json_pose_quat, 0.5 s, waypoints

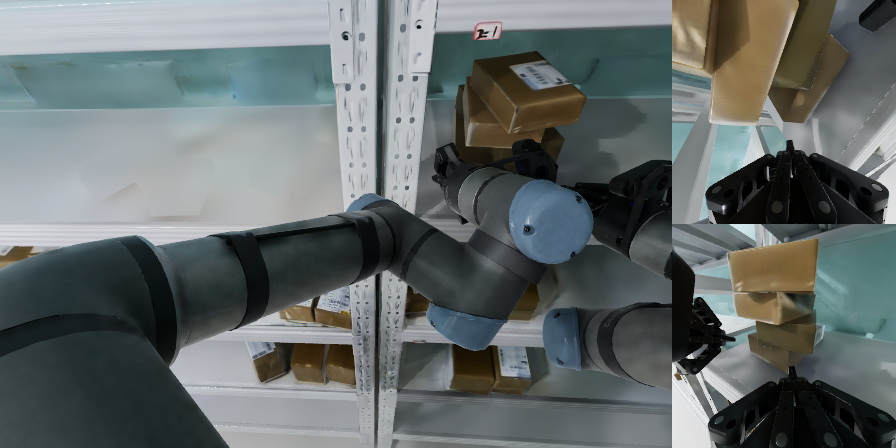R 561 -318 33, 85 46 -26, 48 -88 2, 0. L 577 -148 46, 83 19 -52, -44 -35 -83, 0. Camera 30 -30 514, 68 8 -73, 5 -100 -6
{"right": {"position": [0.561, -0.318, 0.033], "rotation": [0.141, -0.768, -0.204, -0.590], "gripper": 0.000}, "left": {"position": [0.577, -0.148, 0.046], "rotation": [0.343, -0.742, 0.457, -0.350], "gripper": 0.000}}

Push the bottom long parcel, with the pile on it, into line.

{"right": {"position": [0.564, -0.318, 0.033], "rotation": [0.143, -0.764, -0.209, -0.594]}, "left": {"position": [0.588, -0.146, 0.044], "rotation": [0.355, -0.736, 0.461, -0.347]}}
